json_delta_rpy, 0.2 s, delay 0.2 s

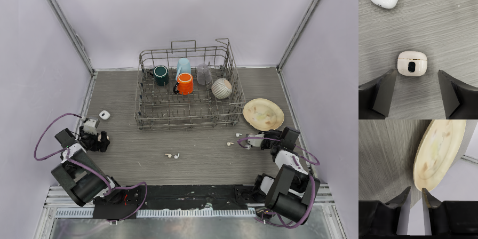R 273 -405 51, 76 8 -64, 65 0 76, 20. L 255 414 46, 76 -22 -61, -27 -96 1, 68. Camera -172 10 941, 51 2 -86, -1 -100 -3

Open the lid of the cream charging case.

{"right": {"position": {"x": -0.4, "y": -0.4, "z": -0.3}}, "left": {"position": {"x": 0.0, "y": -0.3, "z": -0.1}, "rotation": {"roll": -0.1, "pitch": 0.1, "yaw": 0.1}, "grip": 0.78}}
